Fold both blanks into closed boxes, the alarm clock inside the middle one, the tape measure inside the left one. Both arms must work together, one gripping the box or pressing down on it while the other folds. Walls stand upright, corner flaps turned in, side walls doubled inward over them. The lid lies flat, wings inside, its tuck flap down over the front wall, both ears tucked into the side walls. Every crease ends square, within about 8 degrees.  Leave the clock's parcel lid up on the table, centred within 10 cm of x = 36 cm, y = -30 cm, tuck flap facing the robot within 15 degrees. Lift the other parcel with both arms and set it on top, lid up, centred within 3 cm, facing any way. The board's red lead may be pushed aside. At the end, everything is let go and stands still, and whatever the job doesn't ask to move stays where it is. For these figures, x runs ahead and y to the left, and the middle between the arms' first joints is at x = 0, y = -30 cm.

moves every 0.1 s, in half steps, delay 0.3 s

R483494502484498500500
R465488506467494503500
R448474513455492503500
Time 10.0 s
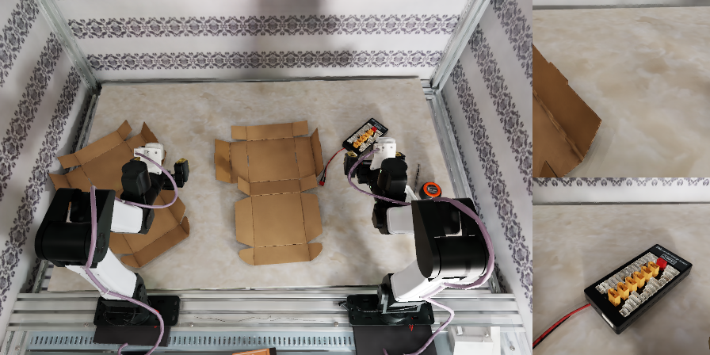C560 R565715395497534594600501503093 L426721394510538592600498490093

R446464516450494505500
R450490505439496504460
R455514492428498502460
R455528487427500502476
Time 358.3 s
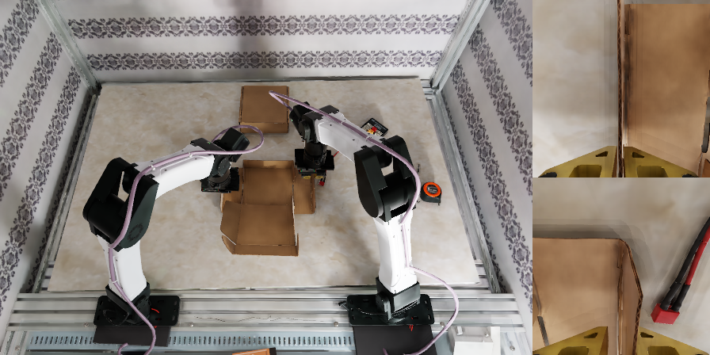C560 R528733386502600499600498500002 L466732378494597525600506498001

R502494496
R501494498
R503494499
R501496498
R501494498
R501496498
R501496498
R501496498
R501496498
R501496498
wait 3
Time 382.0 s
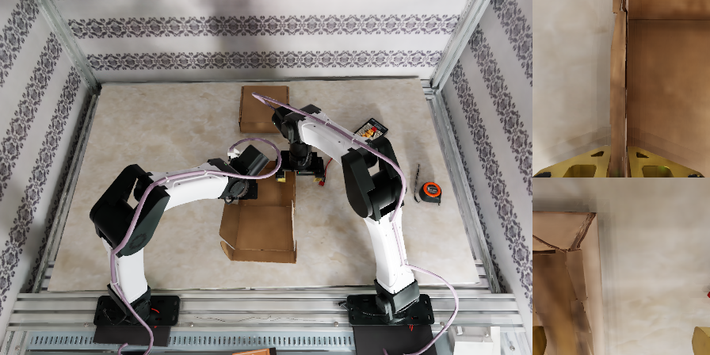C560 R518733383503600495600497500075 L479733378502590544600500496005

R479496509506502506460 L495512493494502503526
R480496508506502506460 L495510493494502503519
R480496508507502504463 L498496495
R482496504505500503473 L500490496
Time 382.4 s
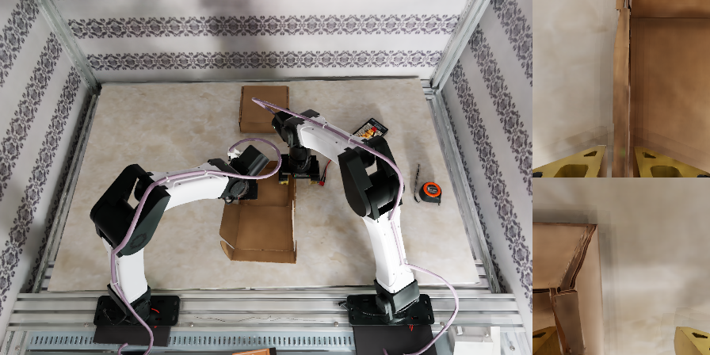C560 R518736383502600495600498500036 L479736378500591542600502496029

R487496502504498502494 L502490496
R493496501502498501495 L503488499
R493496501502498501495 L502488501
R495496502 L505460491503500495500
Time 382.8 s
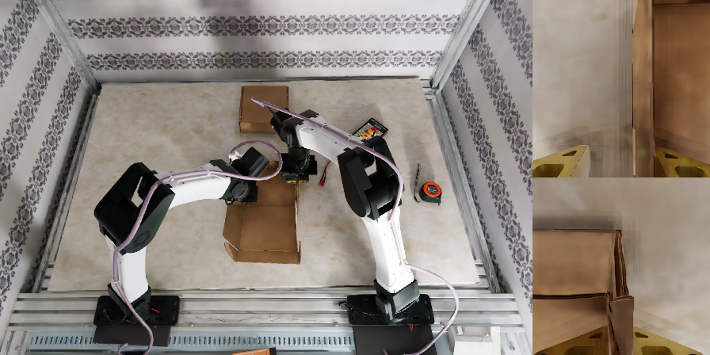C560 R516736384501600497600499499006 L479736377500591541600503495030

R496496503 L507430483506500494500
R498494504 L508404477508498493500
R500494504 L507394470504496488520
R500494504 L505396464497494485520
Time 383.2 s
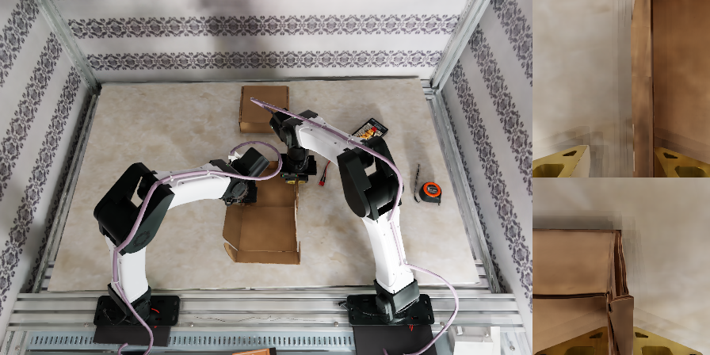C560 R516736384501600497600499499006 L478735376499592540600503495030

R500494504 L501426473496492486511
R500494504502500501495 L493450476485490476500
R500494504 L485470476477486467500
R500494504 L483466477472484455500
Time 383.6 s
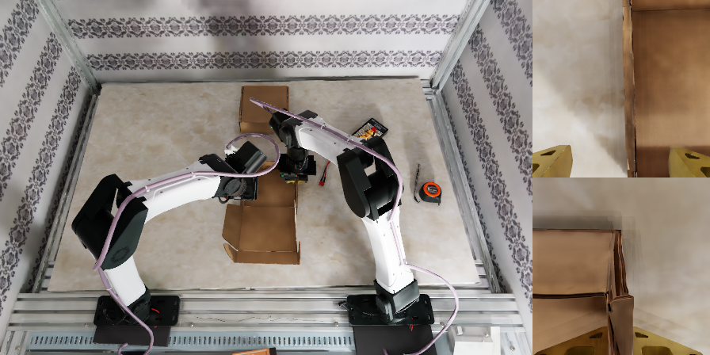C560 R516736384501600497600499499005 L479722372504591541600499493049

R500494504 L477458476470484450500
R502494505 L479456466467486448500
R500494504 L484458462465490447500
R500494504 L487460457464490449500
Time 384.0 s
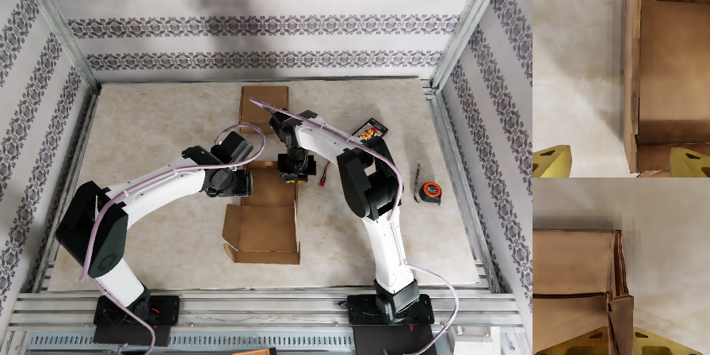C560 R516736384501600497600499499005 L476716370515593533599485499050

R503494504 L488458450464492449500
R504496502 L493452433467494455500
R504496502 L498448419473496461500
R504496502 L504454420479498468500
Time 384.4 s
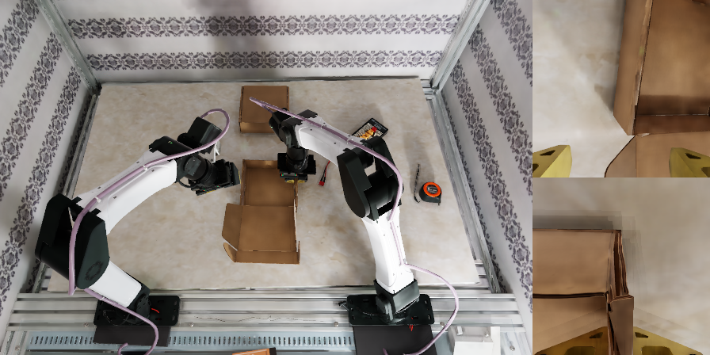C560 R516736384501600498600499499005 L470709368534592521592463510050

R504496502 L506464426484498480500
L507476436490498490500
L506484442490498497500
L508488447494498499500
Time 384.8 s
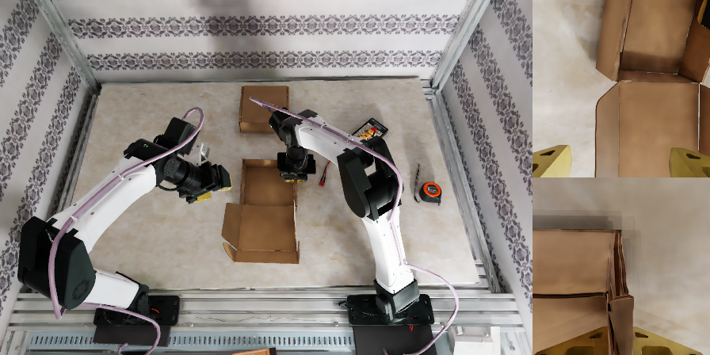C560 R515736385500600498600500499005 L468701358549586513585449515050

L504490459
L502496467496496503500
L498498474498494504500
L498498478498494504500
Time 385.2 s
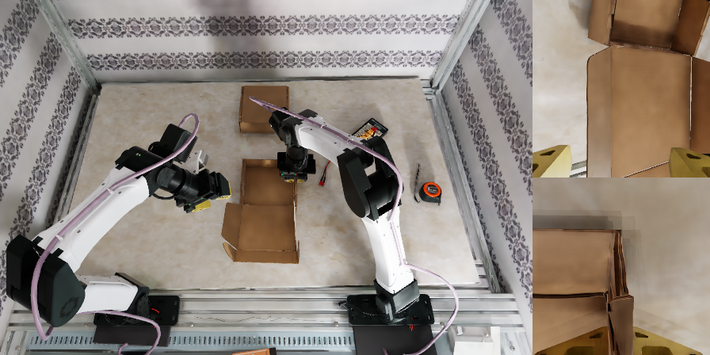C560 R515736385500600498600500499005 L469697351551585511584448515050

L495500484498494504500
L497504494496494503500
L496510503496494503500
L497508505
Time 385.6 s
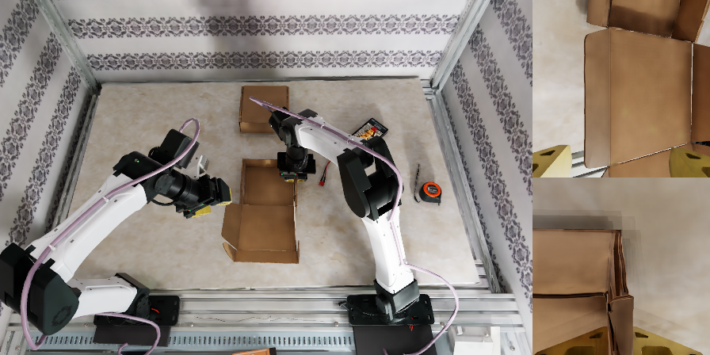C560 R515735385500600498600500499005 L470696347550586511585449515050

L497508505
L498508504
L500508504
L501508503
L500508504
L500508504
L501506503
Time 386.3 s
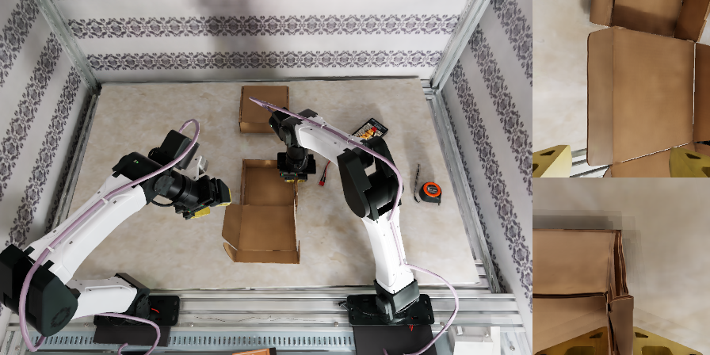C560 R515735384501600498600499500005 L470696347550586510585449515050

L502504501
hold
hold
hold
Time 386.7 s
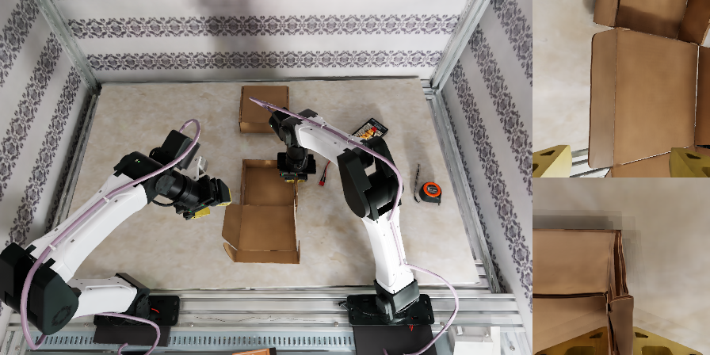C560 R515735384501600498600499500005 L469697347549587510585450518050

L503498504
L503498504
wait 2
L505526503505498496500
L508552502506498492500
L509566500509496491500
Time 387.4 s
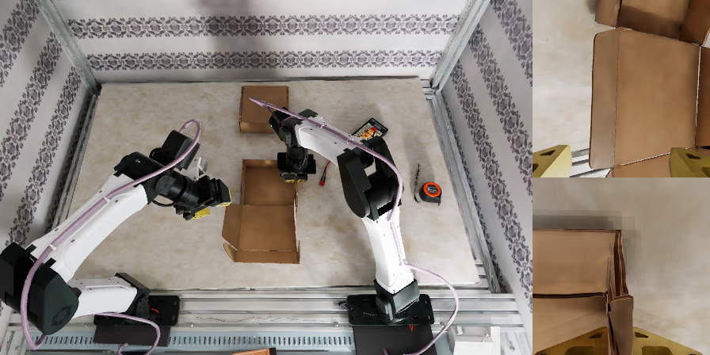C560 R515735384501600498600499500005 L469697347549587510585450518050

L515552506514496487500
L522536514520496484500
L525532518523496483500
L520508518519498485500
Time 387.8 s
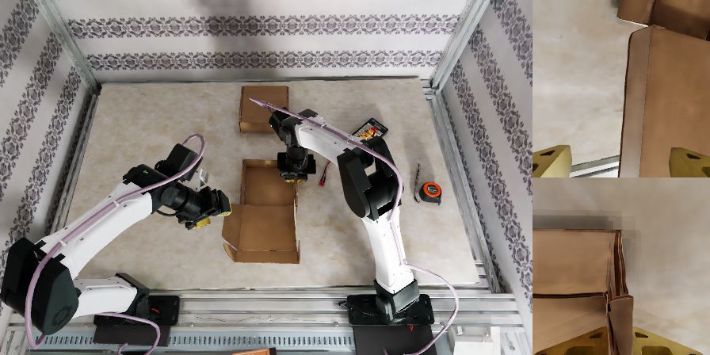C560 R515735384501600498600499500005 L468709345548588508585452521050

L517482518515500490500
L515466519514500491500
L511470513511500492500
L531470514510500494500
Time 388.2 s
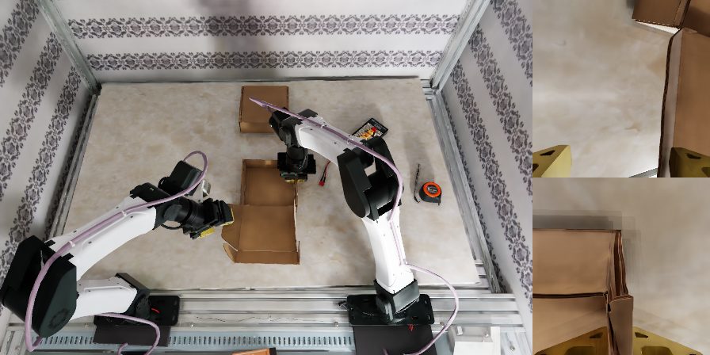C560 R516735384501600498600499500005 L469718344550586512583448521050

L549468515510500494500
L560470514510500494500
L559470520508498493500
L540472523508496493500
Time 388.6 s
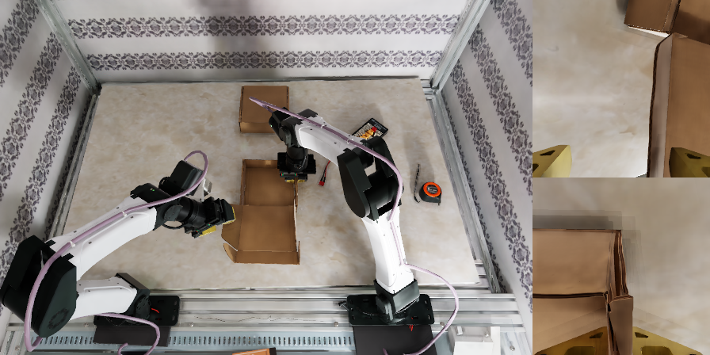C560 R516735384501600498600499500005 L472717344551585513583447519050

L522472523508496493500
L512474520509502509500
L508476515507510524500
L508478511507512533500
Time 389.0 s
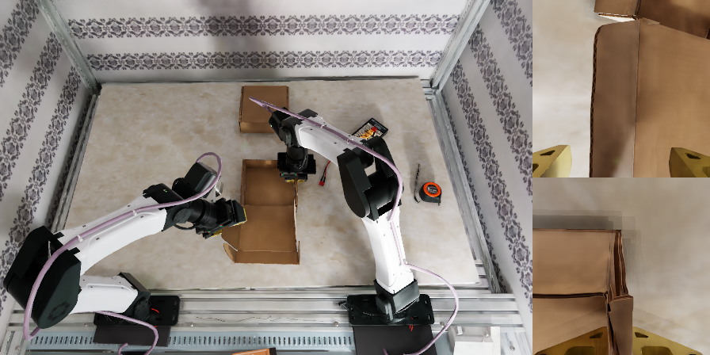C560 R516735384501600498600499500005 L477717344551585513583447519050

L499486502505514537500
L491494495503514538500
L488494496502516539500
L490492497502516539500
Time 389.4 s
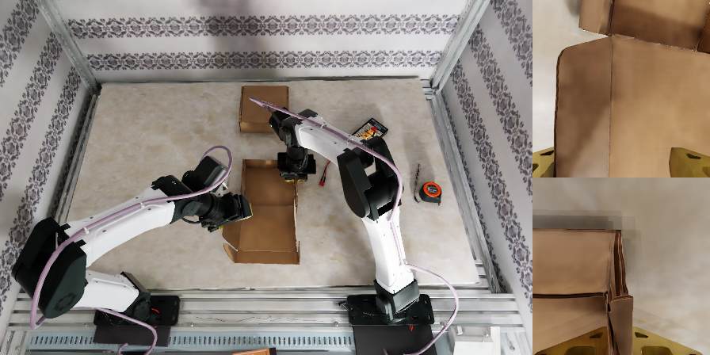C560 R516735384501600498600499500005 L480715347545588514587453515050

L491490495502516539500
L489490494502516539500
L487490495501516541500
L483490493501516541484
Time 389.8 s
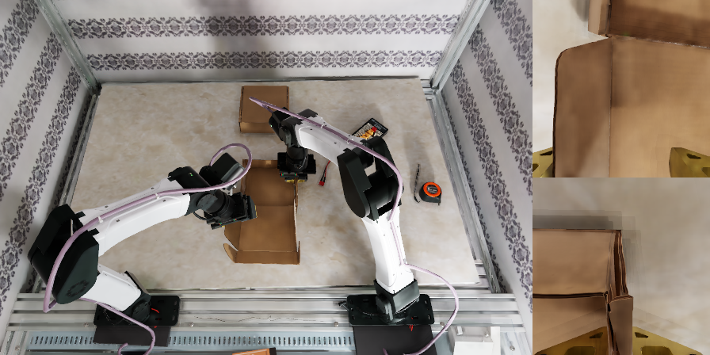C560 R516735384501600498600499500005 L481715347531594513594468510050

L483490493500516543484
L481490492500516543491
L481490492500516543500
L477490492500516543500
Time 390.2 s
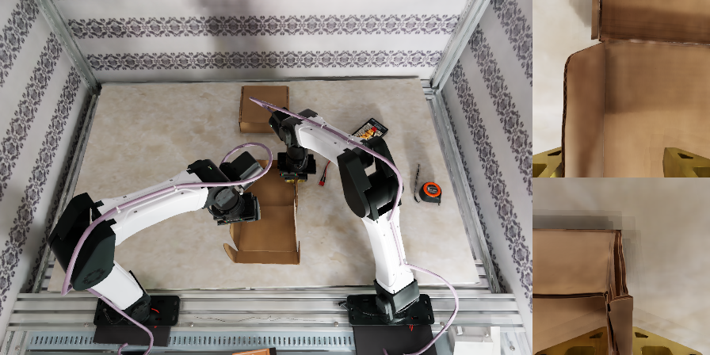C560 R516735384501600498600499500005 L483715348515598513599485503035

L477488492499516545500
L480488491497512530500
L482488491499508515500
L478488490497504510500
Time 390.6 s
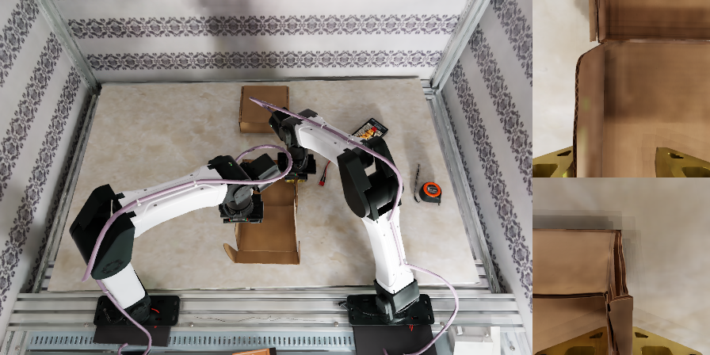C560 R516735384501600498600499500005 L484716348501599513600499498035

L480486491498504508500
L480486491498504508500
L480486491498504508500
L480486491498504508465
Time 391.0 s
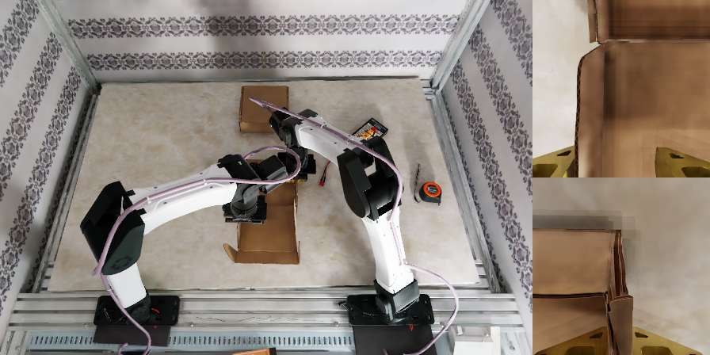C560 R516735384501600498600499500005 L485716348496599513600504497035

L481486490498504508466
L484488492498504508487
L496488495
L496488495
L496488495
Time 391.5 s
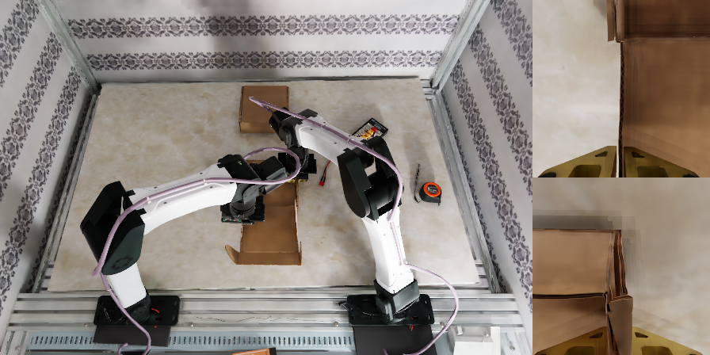C560 R516735384502600498600498501005 L483716347493599512600507496001

L497490496500504500530
L497492496500502500530
L501494498501500498519
L504498500
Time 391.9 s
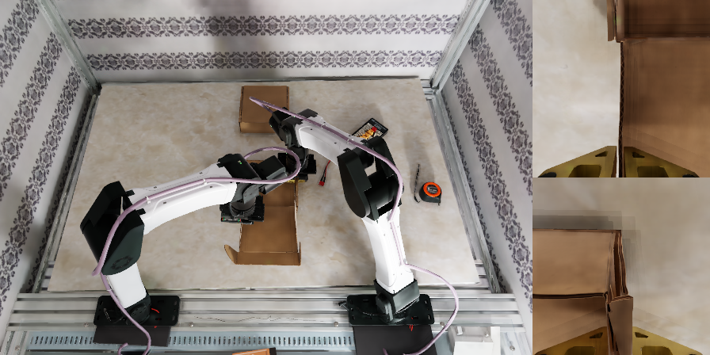C560 R516735384501600497600499500005 L482716347492599512600508495006

L508500502
L507500504
L508460498
L509422491
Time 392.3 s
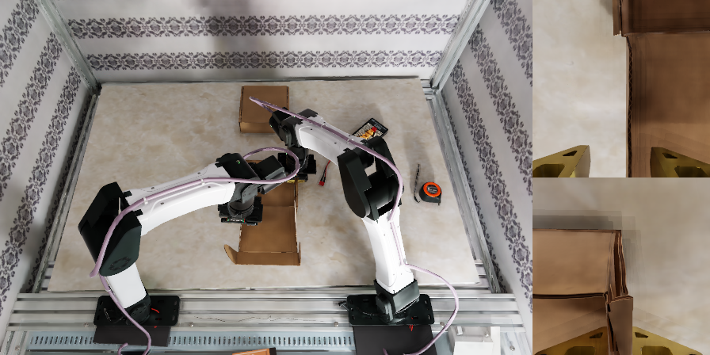C560 R516735384501600497600499500005 L481715346492599511599509494030

L503400470507492488520
L487404443510486485520
L467430421511478483511
L465454418511472483500
L460482426509470487500
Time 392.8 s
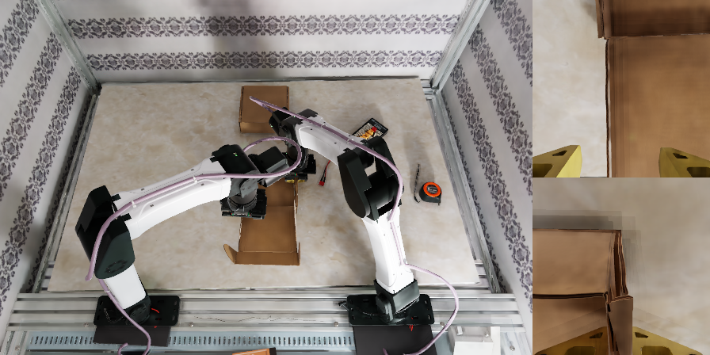C560 R515735384500600498600500500005 L485703345498599516600503493044

L467502455506472494500
L475504471506474497500
L480504478505476498500
L479504475505480498500
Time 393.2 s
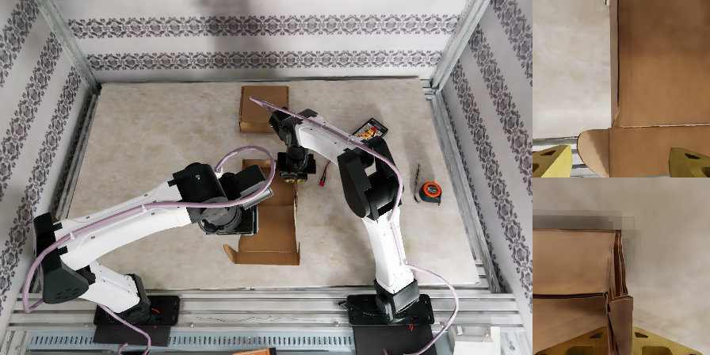C560 R515735384500600498600500500005 L480690330511597523599488500049

L478502477505482498500
L479504484506484501500
L483508489505484503500
L483512493504486505500
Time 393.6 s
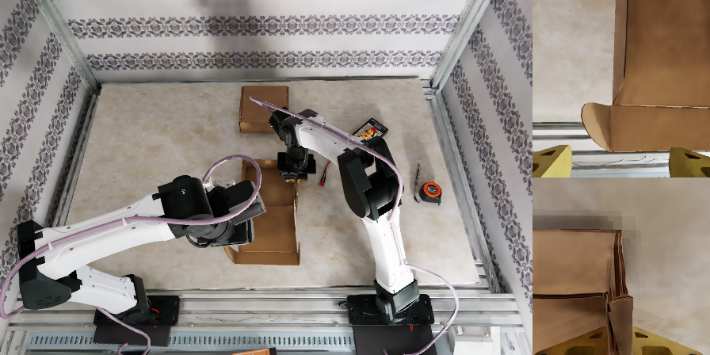C560 R515735384500600498600500500005 L479688326514596525599484505049

L485512494504486505500
L485512494504488505500
L488518501502492508500
L491522509499494511500
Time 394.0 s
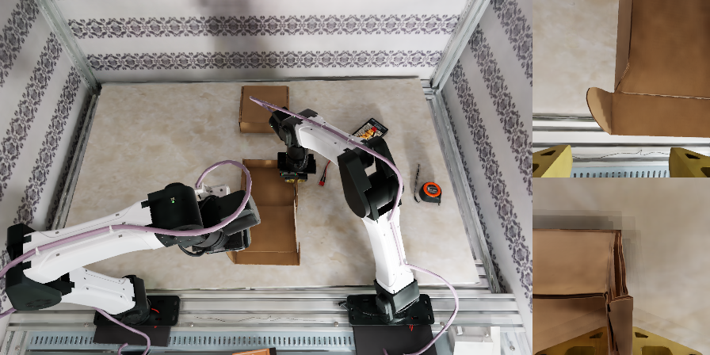C560 R516735384501600498600499500005 L478685323516595527598482508049

L492524511499496511500
L494522511499496511500
L495522509499496511500
L495522509499496511500
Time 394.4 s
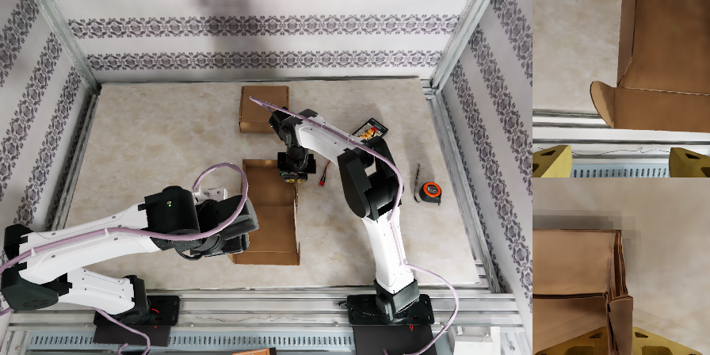C560 R516735384501600498600499500005 L477685321516595528598481509049

L497522510500496509500
L500522509500496509500
L500520509500496509500
L499518506501498507500
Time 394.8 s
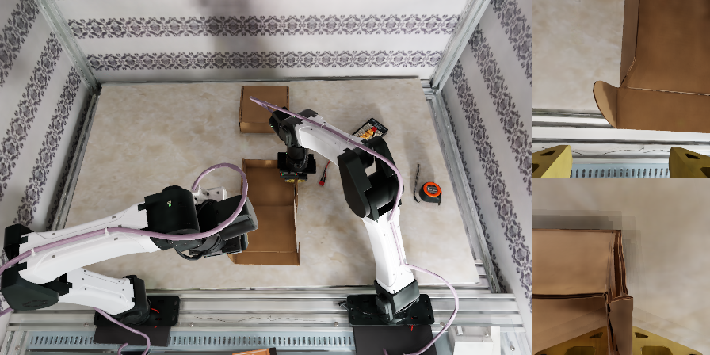C560 R516735384501600498600499500005 L477685321515595528598482509049

L497512505
L498504504
L503500504
L503498504
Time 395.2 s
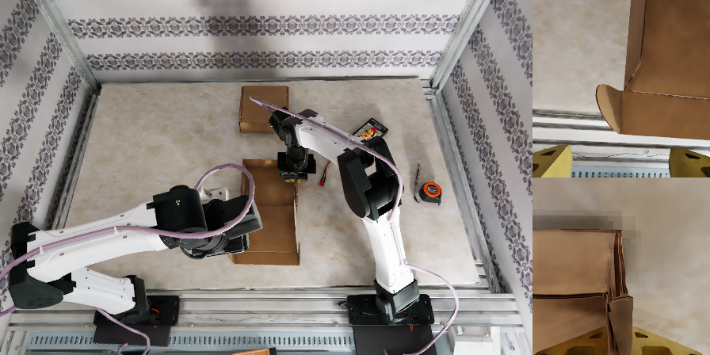C560 R516735384501600498600499500005 L477688322511596527599486510049

L504498502
hold
L504498500
hold
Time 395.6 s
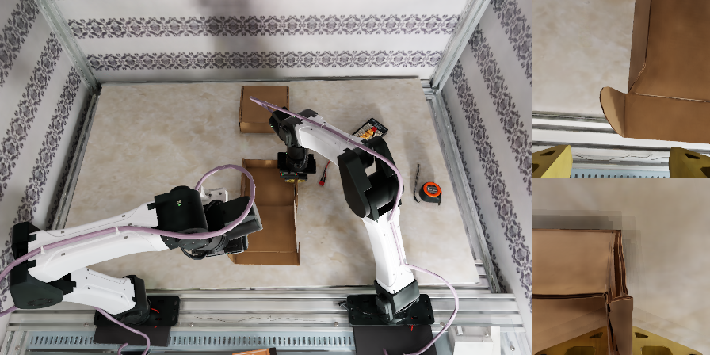C560 R516735384501600498600499500005 L476688322510596528599487510049

L500528504501490489500
L496556507501482480500
L493572510503478474500
L502558513507476465500
L515548515507478461500
L519548515509478462500
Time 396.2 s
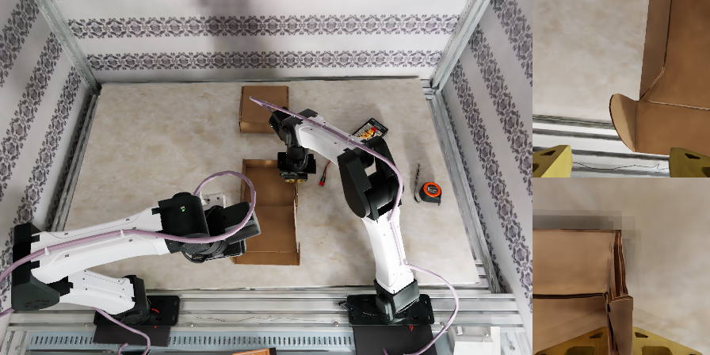C560 R516735384501600498600499500005 L473696323508596527598488514049

L521522511506486472500
L523494508506494480500
L526476507504498484500
L520476504504500488500
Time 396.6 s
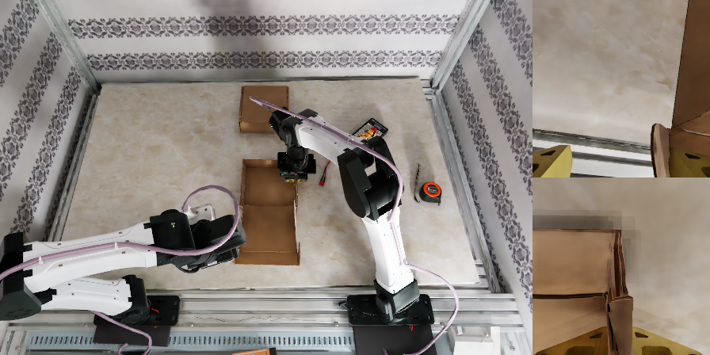C560 R516735384501600498600499500005 L470709323514594530595478524049

L545476501502500488500
L571476499502502488500
L566478499504508497500
L551480498503516506500
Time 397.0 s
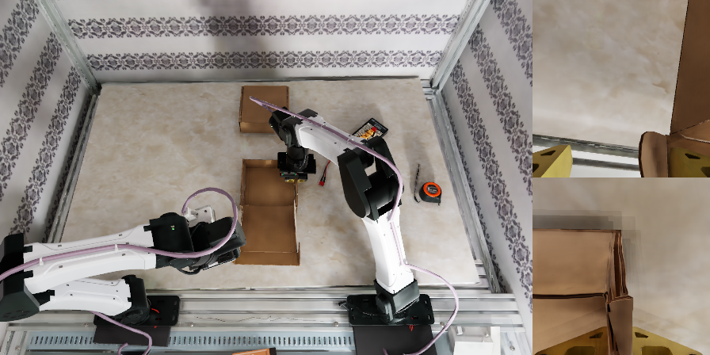C560 R516735384501600498600499500005 L471709324516594531594476524049

L528480499503520511500
L514482499503522515500
L505486496502526522485
L499488493500526525485
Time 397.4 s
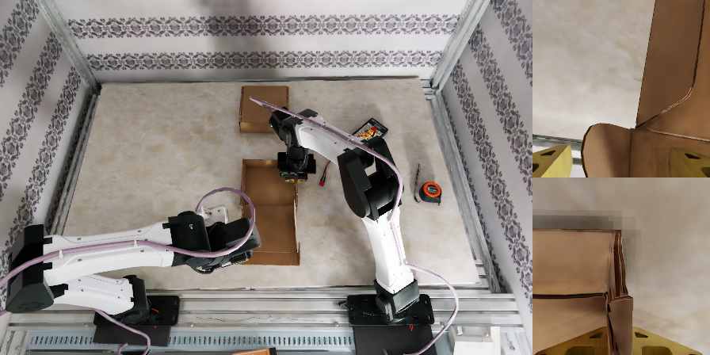C560 R516735384501600498600499500005 L479708324515594531595478521049

L498488492500528525491
L496488491500528525500
L495490493501528528500
L495490493501528528500
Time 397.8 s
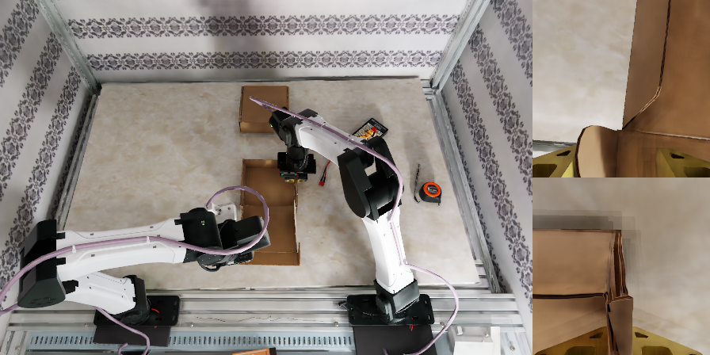C560 R516735384501600498600499500005 L480708324509595530598487512035

L497490494501520519500
L497488494500512509500
L497486494500508504500
L498486492500506504500
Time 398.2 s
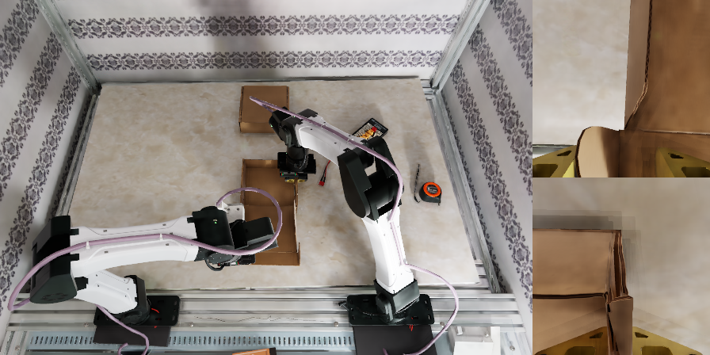C560 R516735384501600498600499500005 L480709324502595530600497502035

L498486492500506504500
L497486494500506504500
L498486495498506504466
L498488495499504502466
L498494495499504502487
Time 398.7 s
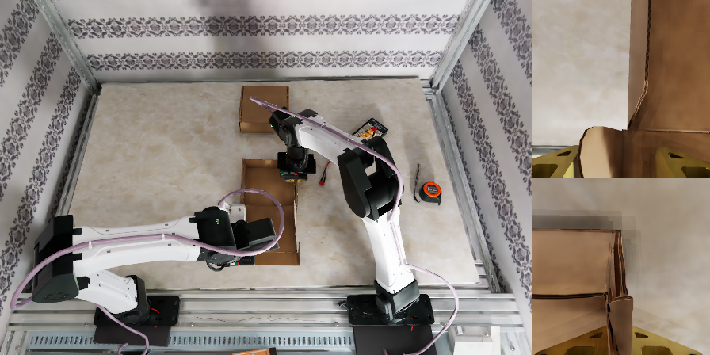C560 R516735384501600498600499500005 L480709324501595530600498501035

L498498495
L498498495
L498498495
L498500495
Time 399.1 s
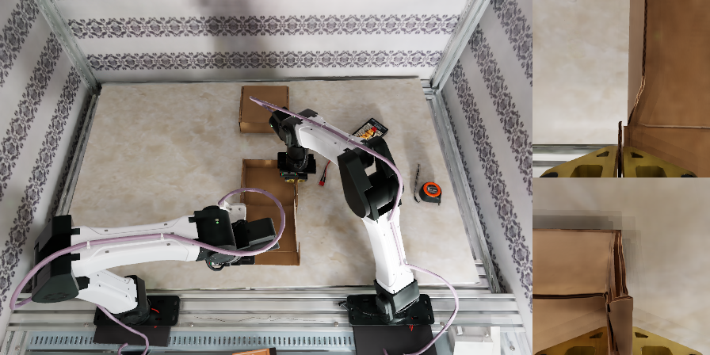C560 R516735384501600498600499500005 L480707324501595531600499500000

L498502495
L496478507493500501500
L495456518490498502500
L497442528488498501500
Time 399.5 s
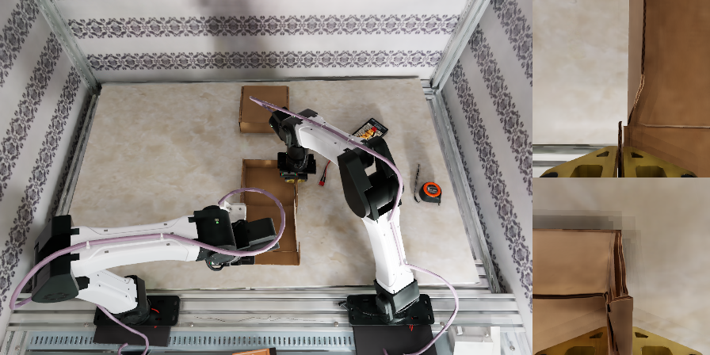C560 R516735384501600498600499500005 L480707324501595531600499499000

L496446532486498501500
L498474517487500502500
L497496505492500502500
L498510495494500503500
